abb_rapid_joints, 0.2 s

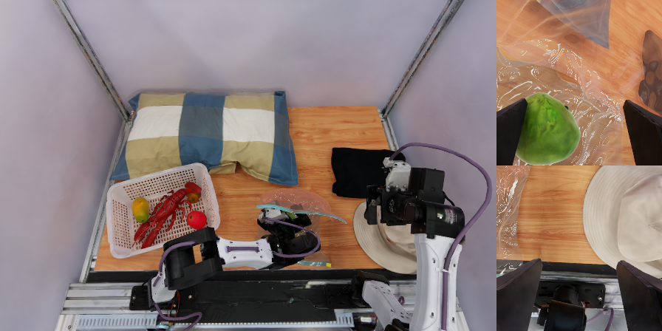R joints -12 57 73 -76 -8 -13, 189 -331 237, 52 2 -86, 5 -100 0, 74. L joints -76 115 68 0 -69 -79, 254 -93 92, 96 0 -27, 15 -83 54, 91. Camera -87 32 985, 50 0 -87, -1 -100 -1
T_ROB_R: MoveAbsJ [-11.9,56.9,72.8,-75.5,-7.9,-12.6], vmax, fine, tool0;
T_ROB_R: g_MoveTo 74.1;
T_ROB_L: MoveAbsJ [-75.6,114.7,67.9,0.2,-68.8,-78.8], vmax, fine, tool0;
T_ROB_L: g_MoveTo 90.9;

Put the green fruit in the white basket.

T_ROB_R: g_MoveTo 74.7;
T_ROB_L: MoveAbsJ [-75.2,119.6,72.1,-18.0,-65.3,-88.1], vmax, fine, tool0;
T_ROB_L: g_MoveTo 91.2;
